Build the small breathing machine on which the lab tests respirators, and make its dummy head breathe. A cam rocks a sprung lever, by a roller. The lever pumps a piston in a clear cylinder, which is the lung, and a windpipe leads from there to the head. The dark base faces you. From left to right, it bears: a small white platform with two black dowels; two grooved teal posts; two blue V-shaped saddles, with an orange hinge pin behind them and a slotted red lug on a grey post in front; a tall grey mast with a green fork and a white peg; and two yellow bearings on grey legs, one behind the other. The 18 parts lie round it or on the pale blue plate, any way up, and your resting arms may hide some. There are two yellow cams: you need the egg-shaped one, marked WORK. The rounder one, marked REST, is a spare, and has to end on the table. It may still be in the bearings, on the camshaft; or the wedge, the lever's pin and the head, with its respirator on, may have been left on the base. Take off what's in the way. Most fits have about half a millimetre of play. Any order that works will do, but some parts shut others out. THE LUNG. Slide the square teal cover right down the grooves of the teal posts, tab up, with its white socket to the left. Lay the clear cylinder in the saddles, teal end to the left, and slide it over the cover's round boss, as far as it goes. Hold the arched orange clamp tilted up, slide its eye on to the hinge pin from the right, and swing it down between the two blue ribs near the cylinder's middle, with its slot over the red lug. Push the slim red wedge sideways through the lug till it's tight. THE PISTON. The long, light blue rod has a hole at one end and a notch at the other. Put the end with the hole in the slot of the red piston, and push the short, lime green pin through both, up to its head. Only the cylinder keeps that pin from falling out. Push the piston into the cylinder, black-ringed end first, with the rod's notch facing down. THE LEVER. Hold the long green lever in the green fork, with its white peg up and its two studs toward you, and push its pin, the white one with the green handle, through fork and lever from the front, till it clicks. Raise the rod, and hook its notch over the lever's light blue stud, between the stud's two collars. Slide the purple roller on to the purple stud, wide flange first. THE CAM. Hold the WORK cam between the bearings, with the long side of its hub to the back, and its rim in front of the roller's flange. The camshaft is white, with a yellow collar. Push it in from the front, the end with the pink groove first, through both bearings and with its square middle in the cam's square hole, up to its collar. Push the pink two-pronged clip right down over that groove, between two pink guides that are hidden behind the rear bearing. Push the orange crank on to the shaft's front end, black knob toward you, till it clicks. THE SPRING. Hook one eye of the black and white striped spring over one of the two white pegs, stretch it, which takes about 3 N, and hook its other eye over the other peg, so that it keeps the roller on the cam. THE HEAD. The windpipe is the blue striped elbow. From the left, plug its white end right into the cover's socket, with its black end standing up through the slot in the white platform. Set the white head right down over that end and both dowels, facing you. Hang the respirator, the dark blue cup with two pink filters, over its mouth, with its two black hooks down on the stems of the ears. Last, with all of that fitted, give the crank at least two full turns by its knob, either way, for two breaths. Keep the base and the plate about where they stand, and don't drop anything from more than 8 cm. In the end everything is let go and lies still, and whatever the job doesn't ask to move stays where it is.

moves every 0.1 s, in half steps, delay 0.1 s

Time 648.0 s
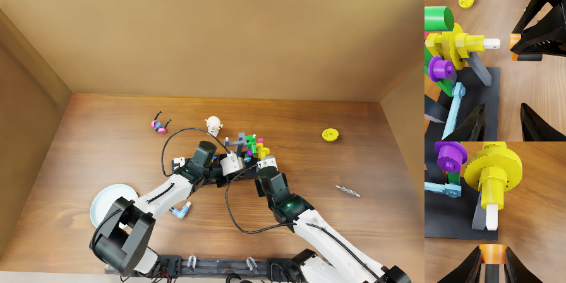C561 R551693325508568573596474514021 L528690325586549518515509402031

L509554457518528506500
L508548458514524504500
L507536464520522502500
L507526467524524501500
L508524468518520501500
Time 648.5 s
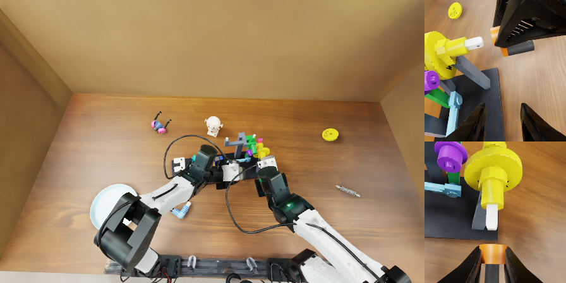C561 R551693325508568573596474514021 L529692323587546516503527404031

L507526464517520502500
L505532461515518503500
L505532461510516503500
L504530466502512503500
L504528469497508502500
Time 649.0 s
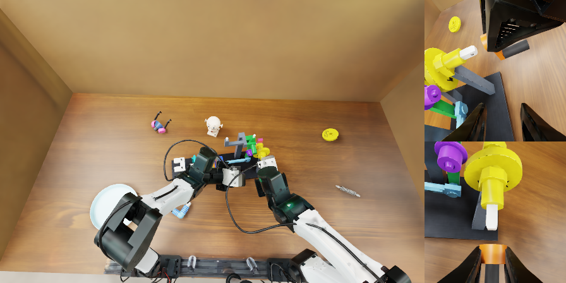C561 R551693325508568573596474514021 L529692322589544515497540408031

L504526469495508504500
L504528469492506503500
L504528469492506503500
L501522476494504502500
L500514487
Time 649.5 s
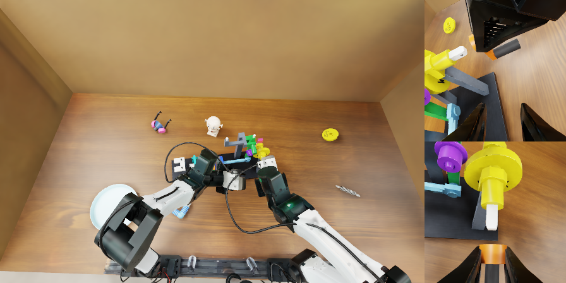C561 R551693325508568573596474514021 L530695319589545513494539408031

L501508494
L500506497
hold
hold
hold
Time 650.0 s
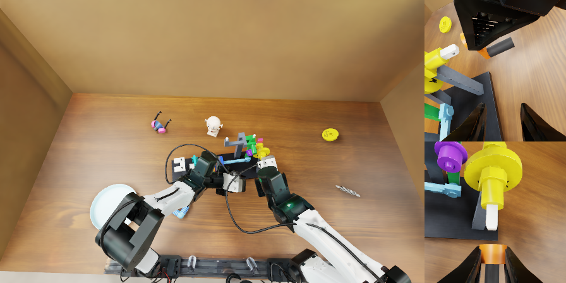C561 R551693325508568573596474514021 L530696318589545512493538408031

hold
R492492503502498499490
R483484508505496496490
R485486507503498495490
R492494503502498493490
R496498501501500492490
R497500500499500493490
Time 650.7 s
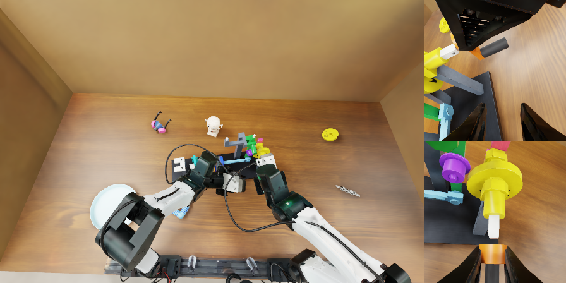C561 R550691327508567574595473514021 L530696318589545512493538408031

R497500500499500493490
R496500498499500493490
R498502497501500492490
R496502498500500490490
R500502500499500493490
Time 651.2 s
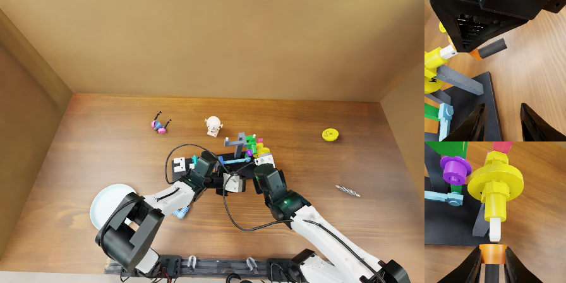C561 R549691327510567574595471514021 L530696318588545512493538408031

R501500502499500493490
R500498503
hold
R498502501501500494490
R498502501
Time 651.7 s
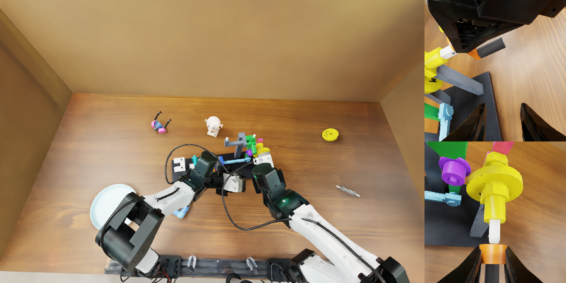C561 R549691328512567574594468513021 L530696318588545512493538408031

R500506500498502494490
R504508499
R506512498
R506510498
R505510496
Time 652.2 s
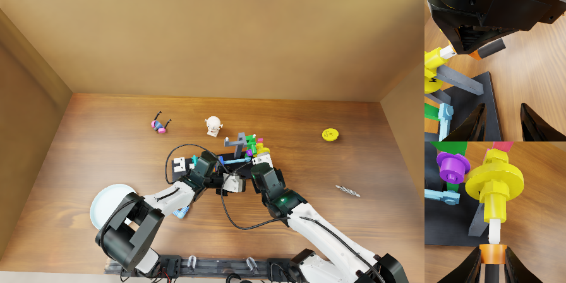C561 R550691328513567573593467513021 L530696318588545512493538408031

R506512495
R506512495
R506512495
R506512495
R508512494
R508512494
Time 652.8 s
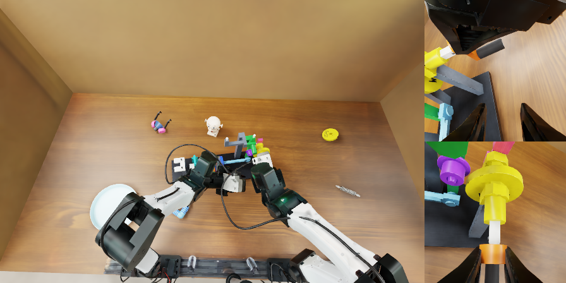C561 R550692328514566573593467513021 L530696318589545512493538408031

R506510495
R503504498
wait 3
R501500502
R500500503
R500500503
R499500506
R498500507
R498502507
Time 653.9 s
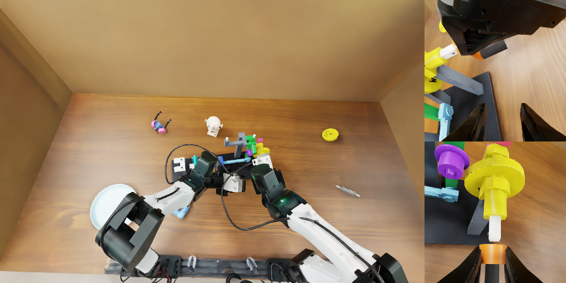C561 R550693327514567573593466513021 L530696318589545512493538408031

R499500508
R499498508
R501496507
R498496507
R498494507
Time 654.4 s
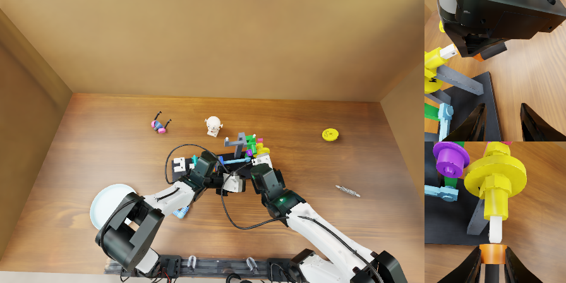C561 R550694328515567573593465513021 L530696318589545512493538408031

R498494507
R498494507
R498494507
R495494507
R494492505
R494492505
R494492505
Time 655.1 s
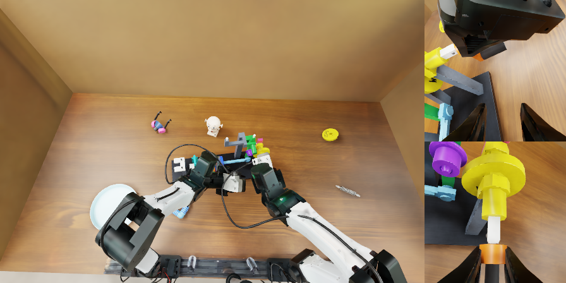C561 R551694328515567572593465513021 L530696318589545512493538408031

R495494504
R495494504
R495494504
R495494504
R497494502
R497494502
R497492502
R497492502
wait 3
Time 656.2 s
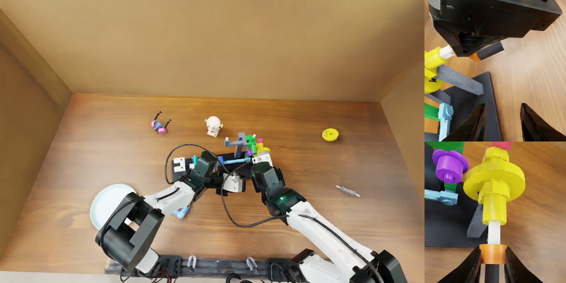C561 R550693329514567573593466514021 L530696318589545512493538408031

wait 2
R501500502
R502500506
R501500507
R499500511
R500500510
R499500508
R499500506
R499500506
R499500506
R499500506
R500500503
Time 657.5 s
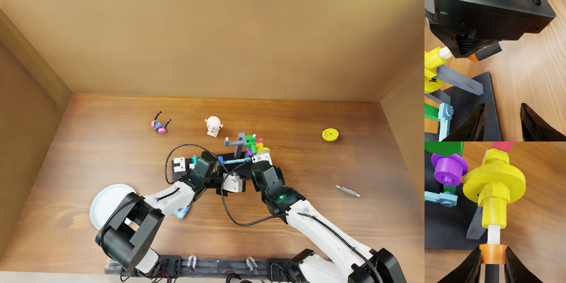C561 R550693330514567573593466514021 L530696318589545512493538408031

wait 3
R500500503
R499498506
R498498507
R499500506
R501500507
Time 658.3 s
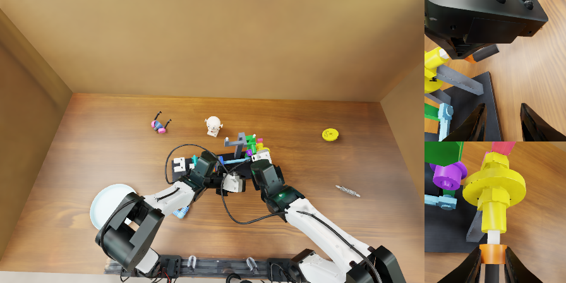C561 R550693331514567573593466513021 L530696318589545512493538408031

R499500508
R499500506
hold
hold
hold
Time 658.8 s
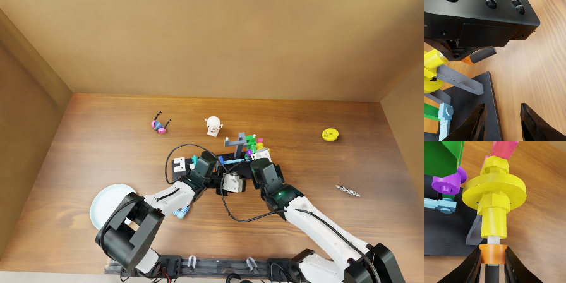C561 R550693332514567573593466513021 L530696318589545512493538408031

hold
hold
R500500503
R499500506
R499500508
R499500508
R499500506
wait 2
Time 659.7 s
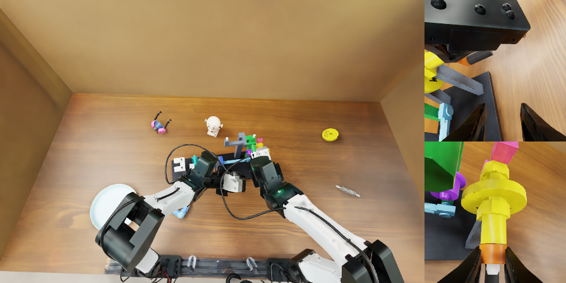C561 R549693334514567573593466513021 L530696318589545512493538408031

hold
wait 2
R500500500499500498520
R500500500499500498520
R502502499497500500514
R504514492
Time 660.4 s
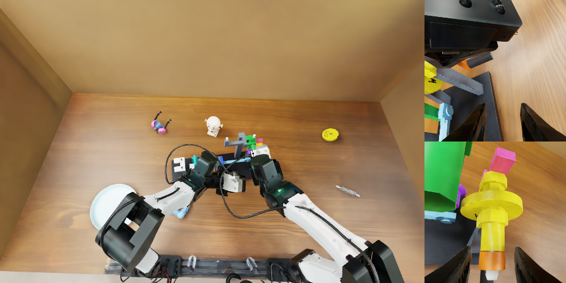C561 R549691335513566574593467513040 L530696318589545512493538408031

R505514491
R505514491
R497482480500500500500
R488448469508500504500
R498424458507502502500
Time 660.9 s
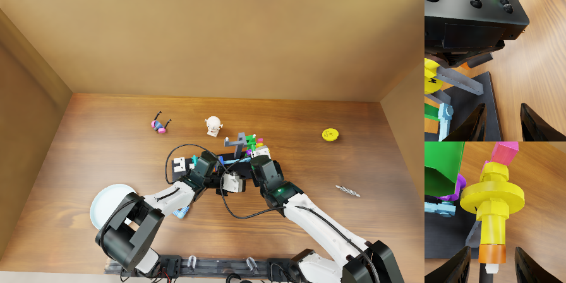C561 R549692332514569571593465515040 L530696318589545512493538408031

R508410455507504499500
R538428465498508491500
R560450473492508483500
R562464484491506482500
R574478490485502478500
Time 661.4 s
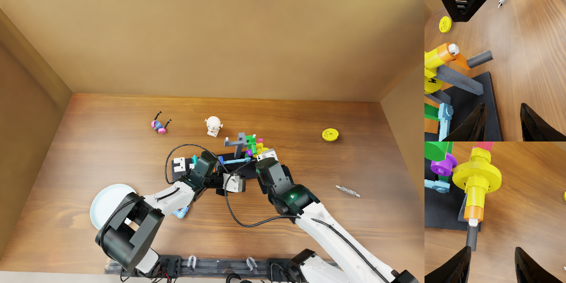C561 R555682323519573566591461516040 L530696318589545512493538408031

R579486491480498475500
R558490492484494480500
R553498496481490482500
R562506497474488483500
R552508497475488484500
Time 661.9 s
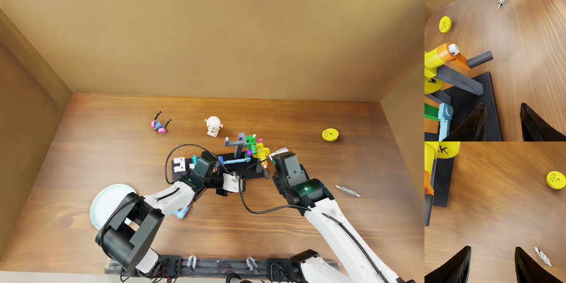C561 R570682321531578554585452521040 L530696318589545512493538408031

R553510499472484487500
R560512498470482488500
R554508501474484490500
R553510499471480492500
R560510501469478496500
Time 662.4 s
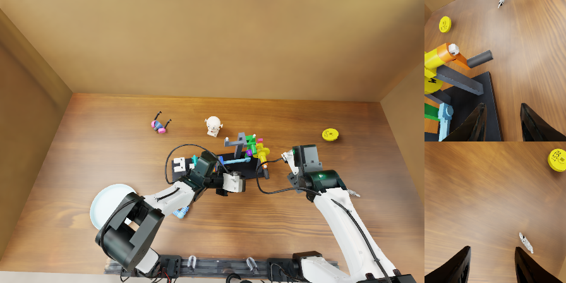C561 R585685320536585538579451536040 L530696318589545512493538408031

R552508502475480497500
R555510502474476500500
R561510500471474502500
R558508502474476503500
R558508502474474506500
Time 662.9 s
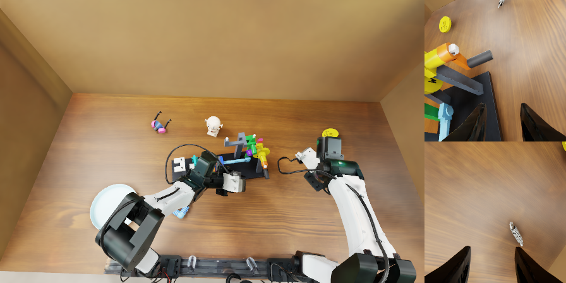C561 R600688319534591523575459551040 L530696318589545512493538408031

R562508502476472509500
R565510502477474510500
R563512499479470512500
R566512499478468515500
R567512498481470515500
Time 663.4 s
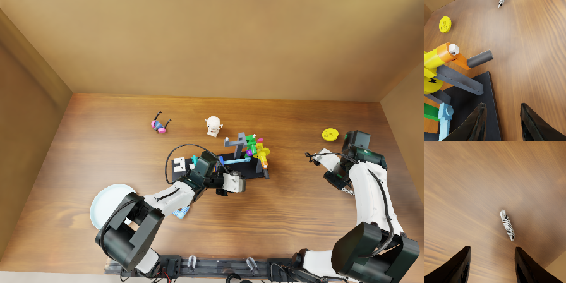C561 R615690318526596510571473565040 L530696318589545512493538408031

R569514497482468516500
R567518495485468520500
R567518495488468520500
R565526495491466520500
R563530493492464522500
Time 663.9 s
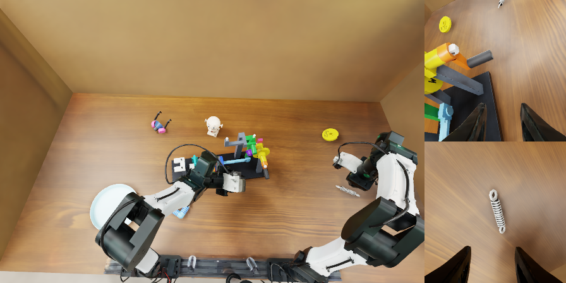C561 R631693316516599503565487575040 L530696318589545512493538408031

R556532494493466521500
R543538496496466518500
R528540500500468516500
R518538501501472514500
R514534502502478512500
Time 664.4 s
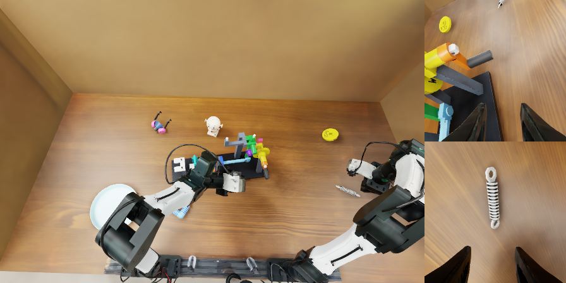C561 R643701314503600499551499586040 L530696318589545512493538408031

R507522502502484509500
R502518506504490505500
R501518507502494503500
R498522504
R496528501
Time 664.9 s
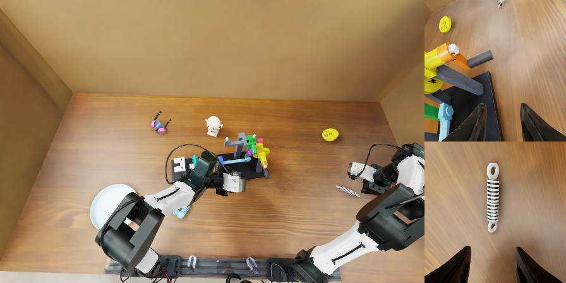C561 R644704314502600500546499589040 L530696318589545512493538408031

R492532499
R489536496499498506500
R487534493498498507500
R485528491496498508500
R487522493496500508500
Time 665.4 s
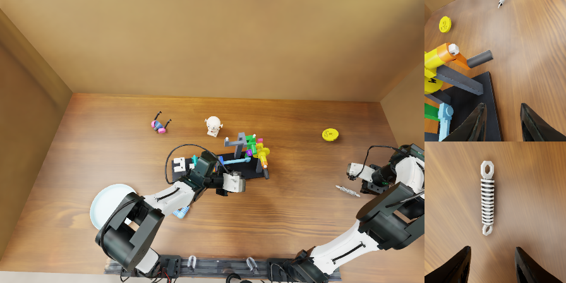C561 R645707315503600501545497589040 L530696318589545512493538408031

R487522493496500508500
R487520493498500507500
R487518493498500507500
R488516494498500507500
R493510498
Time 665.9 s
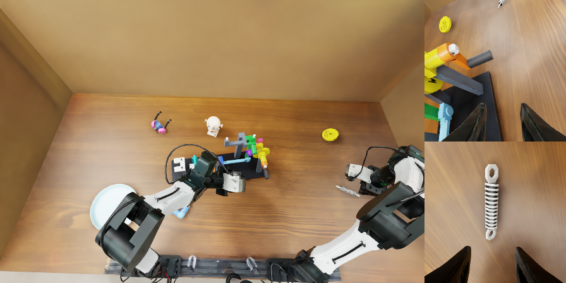C561 R644709315501600500545499589040 L530696318589545512493538408031

R496506498
R498502497
hold
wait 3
R492522503497498500500
R487538506
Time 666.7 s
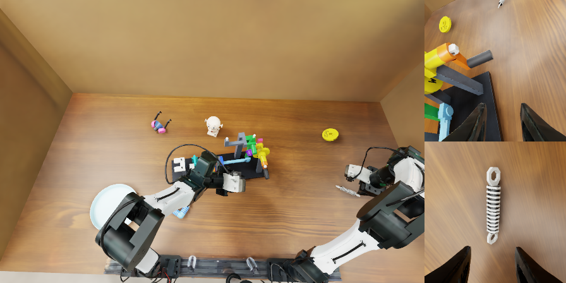C561 R644710314499600500545500589040 L530696318589545512493538408031

R485540507494498499500
R488536504
R492530509
R493522508
R495520507
